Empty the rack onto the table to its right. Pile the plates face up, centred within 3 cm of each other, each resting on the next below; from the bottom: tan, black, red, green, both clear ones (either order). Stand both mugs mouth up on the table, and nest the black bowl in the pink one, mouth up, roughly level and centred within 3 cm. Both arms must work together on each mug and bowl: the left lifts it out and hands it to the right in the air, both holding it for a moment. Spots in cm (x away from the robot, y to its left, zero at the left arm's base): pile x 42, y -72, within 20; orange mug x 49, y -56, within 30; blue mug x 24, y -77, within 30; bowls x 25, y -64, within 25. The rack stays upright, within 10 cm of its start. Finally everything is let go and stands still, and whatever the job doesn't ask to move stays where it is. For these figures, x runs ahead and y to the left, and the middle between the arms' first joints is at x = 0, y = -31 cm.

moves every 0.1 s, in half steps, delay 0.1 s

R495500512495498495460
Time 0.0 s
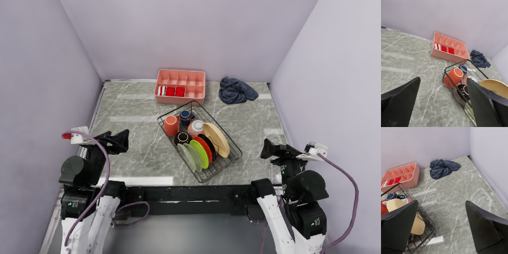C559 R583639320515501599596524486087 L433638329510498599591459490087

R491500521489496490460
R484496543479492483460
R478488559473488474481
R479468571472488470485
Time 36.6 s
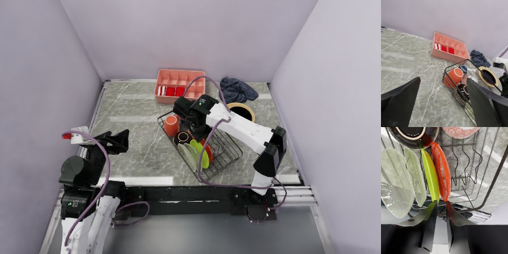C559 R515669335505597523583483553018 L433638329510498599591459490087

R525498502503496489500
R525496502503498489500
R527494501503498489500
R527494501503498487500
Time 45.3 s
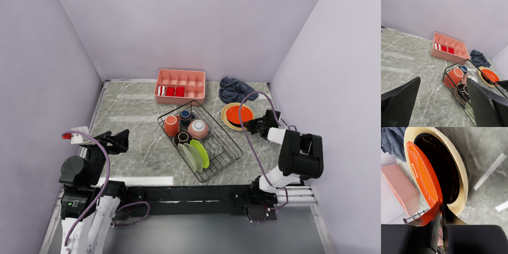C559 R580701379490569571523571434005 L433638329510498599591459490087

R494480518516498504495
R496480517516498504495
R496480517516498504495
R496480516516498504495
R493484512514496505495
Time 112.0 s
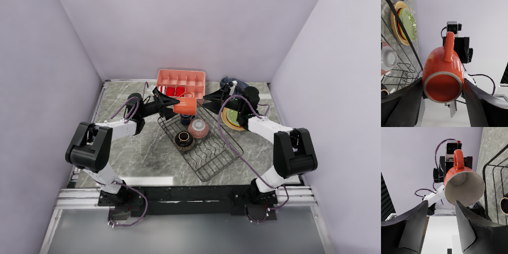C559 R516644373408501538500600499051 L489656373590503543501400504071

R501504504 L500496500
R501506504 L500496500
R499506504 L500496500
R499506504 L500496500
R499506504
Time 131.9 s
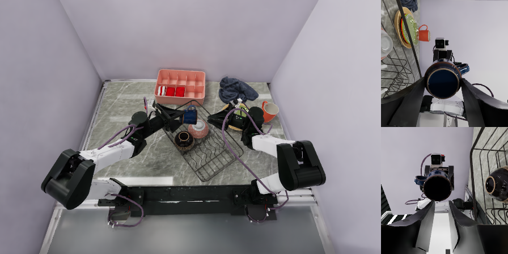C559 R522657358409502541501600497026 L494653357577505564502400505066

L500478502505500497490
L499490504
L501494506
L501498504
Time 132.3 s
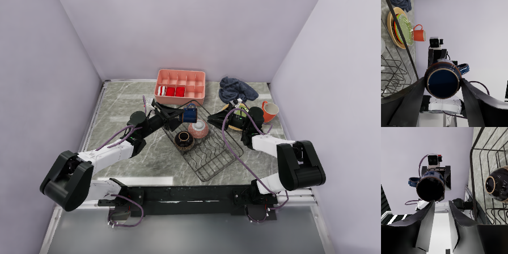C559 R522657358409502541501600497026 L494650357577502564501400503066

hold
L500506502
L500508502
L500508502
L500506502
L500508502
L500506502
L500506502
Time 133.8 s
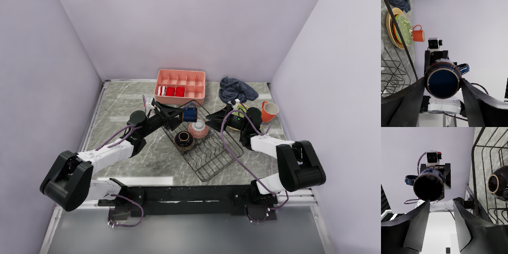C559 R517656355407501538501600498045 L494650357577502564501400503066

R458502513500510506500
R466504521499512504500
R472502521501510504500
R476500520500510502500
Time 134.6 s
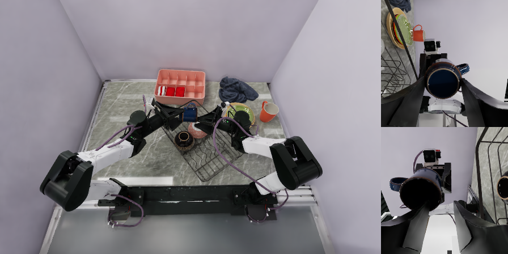C559 R507658353408501540500600496045 L494650357577502564501400503066

R479490522505504503500
R481488523505504503500
R487486524505504503500
R491484523505504503500
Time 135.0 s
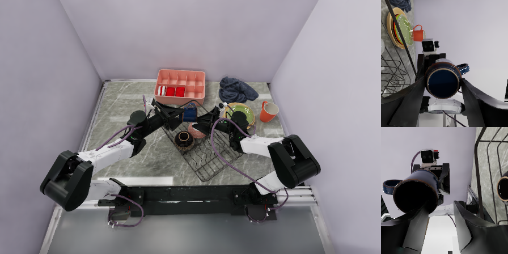C559 R505659354408502540500600495045 L494650357577502564501400503066

R493482522507504502500
R495484520505504503500
R495484520505504503500
R496488516
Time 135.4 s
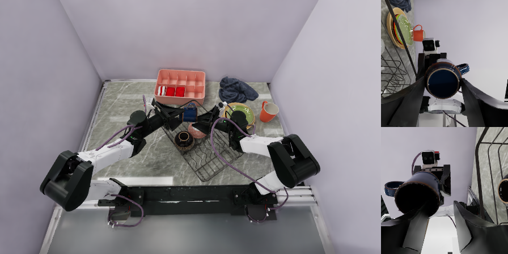C559 R505658355409501541499600496045 L494650357577502564501400503066

R497494511502502501460
R499496504502500501460
R499496502502500501467
R500498498502500501492
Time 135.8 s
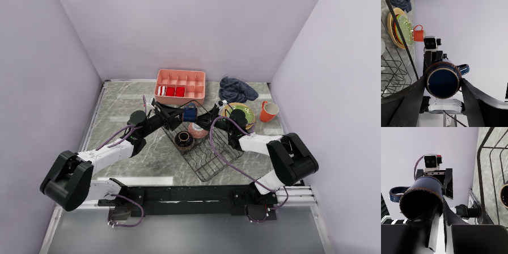C559 R504657356409500542498600496008 L494650357577503564501400503066

R500498498504500501493
R500498498506500500493
hold
hold
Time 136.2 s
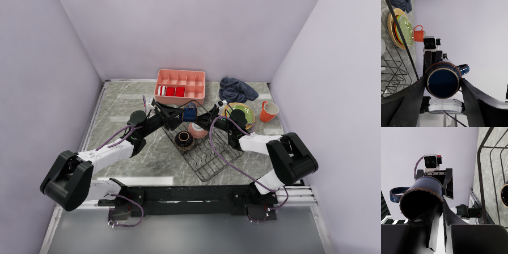C559 R504657357409500542498600495007 L494650357577503564501400503066

hold
hold
hold
hold
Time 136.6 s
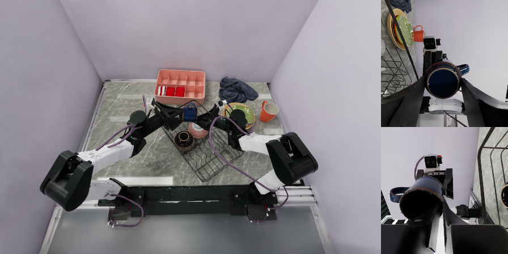C559 R504657357409500542498600496007 L494650357577502564501400502066

hold
hold
hold
L500502500498500500521
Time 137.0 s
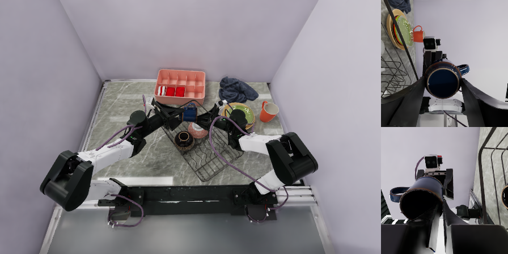C559 R504657357409499543498600497007 L494650357577502564501400502066

L500504500498500500521
R501502496 L500504500498500500520
R502504500492498500494 L500504500
R504506501488498501494 L500506500
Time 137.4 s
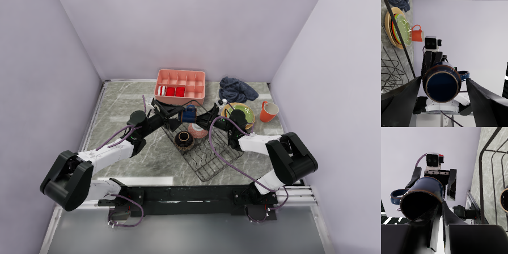C559 R504656356409498542499600503006 L494649357577502564499400505085

R504504501488500501494 L500506500503500505500
R505504503488500501494 L500506500503500505500
R502504501488500501494 L500506500503500505500
R502502501490500500494 L502506500
R502500501494500501494 L477504499
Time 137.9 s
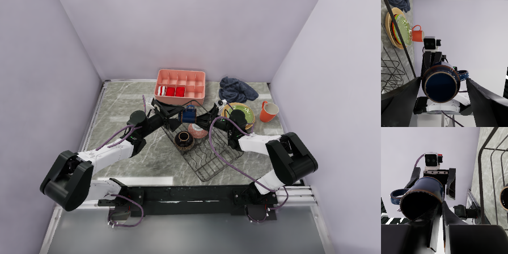C559 R504657356409499542499600499006 L494650357577502564500400503085

L454504499
R523496502 L447512501499504513500
R546496503502502500494 L451522496500508525500
R572498507505506488494 L488542493495514538500
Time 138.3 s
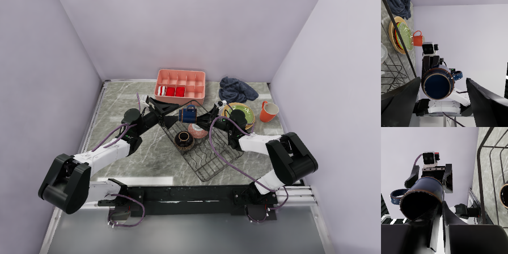C559 R506658357409501542499600496006 L486648360575502566503400500085

R584494508507510478494 L516550496495518547500
R564488501511506479494 L524536498497516538500
R562498501511506470494 L529544501496514542500
R565514504509506463494 L535560500491514548500
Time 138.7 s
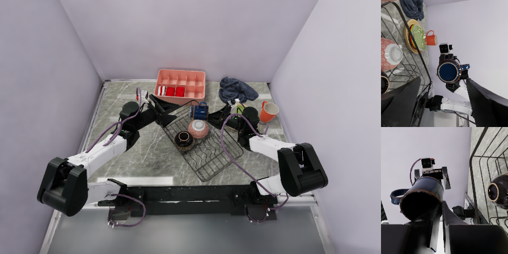C559 R519656359413506549506600498006 L487651361576515563521402497085

R551516506506504468494 L529554499492510541500
R563504511512506464494 L526552504494508543500
R566500508513504460494 L520556507495506547500
R557500504512502464494 L519550510494506541500
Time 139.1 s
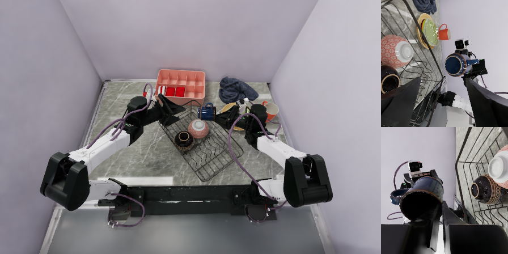C559 R529660361418520554521598496006 L492655362576530558539408496085

R566500502511502462494 L521550509494506543500
R569508495510500458494 L518554506495506547500
R563510495507498463494 L518548506496504542500
R570508493509498461494 L518548506497506544500
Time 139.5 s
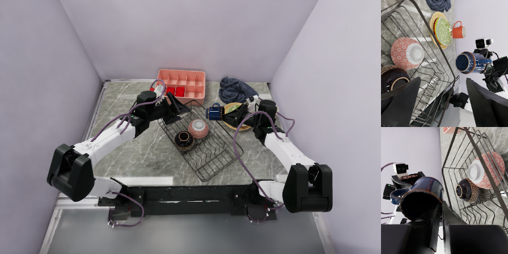C559 R541661363427533560538593496006 L496659364571543556556417493085

R573512488510496456494 L516552506495504547500
R565508486509496461494 L514548507496504542500
R570510485508496459494 L514550505495504545500
R573514480508494457494 L512552505495504547500
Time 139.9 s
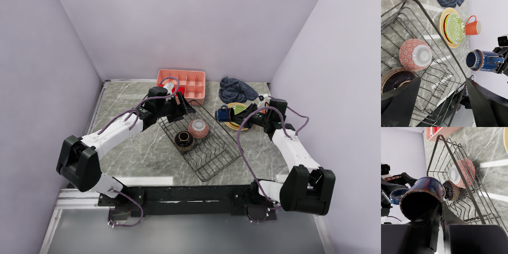C559 R552664362434544561552585495006 L500663366565555553569428490085

R567512481506494459494 L512546505496504542500
R573516478506492457494 L514546505497504544500
R572524474503490456494 L511550503498504548500
R568522475502490458494 L512544505497504544500
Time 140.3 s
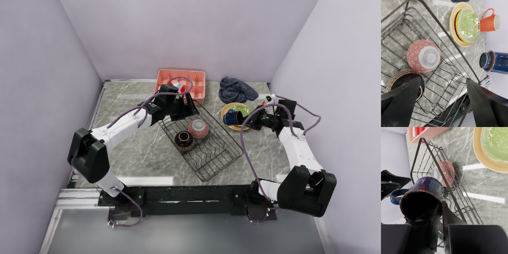C559 R563667360444554563567574496006 L504667368555565552581442486085

R571526470500490457494 L511546503497504546474
R572530466497488455494 L509550504496504549475
R564528468497488462494 L507546502497502546482
R566532461494488460494 L509546502498504548500
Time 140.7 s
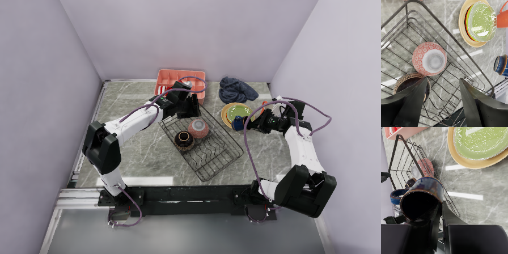C559 R575672356456565562580560495006 L509670371545574551589458482061

R566534457494486458494 L506548500496504550500
R560530460492488461494 L502542501497504546500
R561532454492488459494 L502544501498504548500
R559534448490486459494 L500548498496504550500
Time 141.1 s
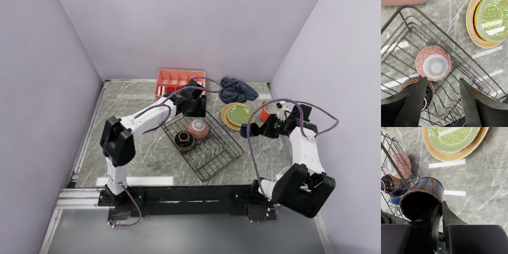C559 R584677352467573559589545494006 L513674373533580550594475478061

R553530448491486463494 L500542500497502546500
R550538438486486462494 L497540495496502542500
R549546430484486461494 L487538489495500538500
R543546432483486465494 L484528492496498532500
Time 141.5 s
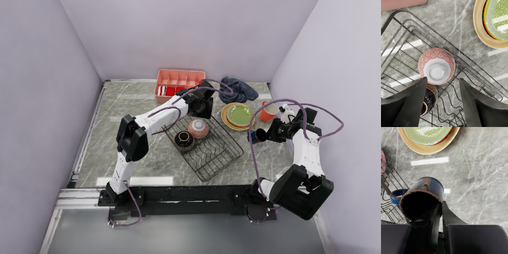C559 R594681346480580557596527495006 L517678374521584550596491475061

R539542435482488467494 L484520492498498523500
R533536442484488471494 L481518488496498517500
R528534446485488475494 L483516488498498515500
R523530451486488479494 L485514489497496511500
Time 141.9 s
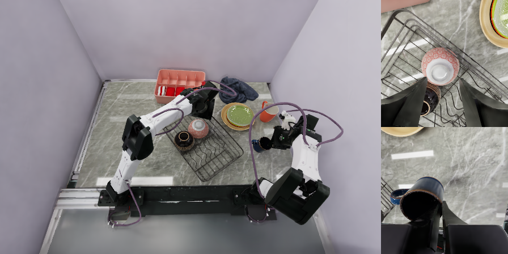C559 R600686338491585552599513496006 L516679375517585550597496474061

R519524460487488483494 L487514489497496511500
R511518470491490488494 L491512490496498509500
R507516471491490490494 L494510493497498505500
R506514474491492490494 L498506499
